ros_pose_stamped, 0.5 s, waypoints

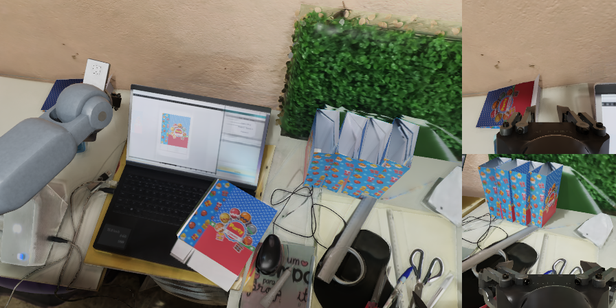R 302 -335 140, 78 20 -59, 27 -96 3, 103. L 648 486 155, 64 30 -71, 10 -95 -30, 34. Camera 98 55 930, 48 9 -87, 18 -98 0
right_pose: {position: {x: 0.3023, y: -0.3346, z: 0.1400}, orientation: {x: -0.883, y: -0.128, z: -0.449, w: 0.048}}
right_gripper: {position: 0.1032}
left_pose: {position: {x: 0.6483, y: 0.4857, z: 0.1545}, orientation: {x: -0.925, y: 0.003, z: -0.344, w: 0.161}}
left_gripper: {position: 0.0342}

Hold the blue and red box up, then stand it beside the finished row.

left_pose: {position: {x: 0.7089, y: 0.5310, z: 0.0824}, orientation: {x: -0.934, y: 0.051, z: -0.312, w: 0.165}}
left_gripper: {position: 0.0316}
